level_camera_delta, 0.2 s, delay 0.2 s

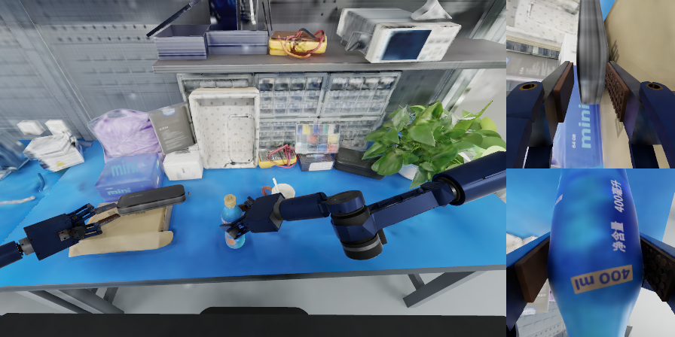R -67 500 330, -69 65 32, -43 0 -90, 58. L -438 534 378, 59 30 75, 2 92 -39, 29. Base. Camera 644, 0 68 73, 100 0 0

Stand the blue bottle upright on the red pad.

R574490504499498495459 L461502497500511497471 B500500500
